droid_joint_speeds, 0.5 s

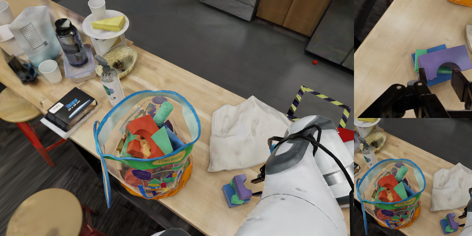R joints -24 7 -5 -115 23 97 33, 455 -140 144, -18 50 -85, 94 35 1, 37. Camera 147 -10 882, 50 22 -83, 41 -91 0

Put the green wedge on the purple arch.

[0.11, -0.15, 0.05, 0.00, 0.08, -0.13, -0.53, 0.40]
